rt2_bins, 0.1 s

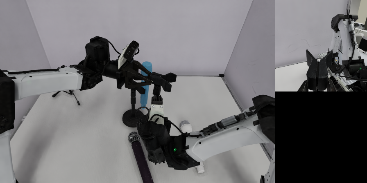R 267 -51 198, 99 0 -10, 0 100 4, 16. L 268 -31 348, -38 -93 -1, -93 38 2, 30. Camera -182 8 680, 76 0 -65, 0 -100 1

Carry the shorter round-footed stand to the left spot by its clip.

0 128 128 130 135 126 128 255 128 127 130 129 128 128 255
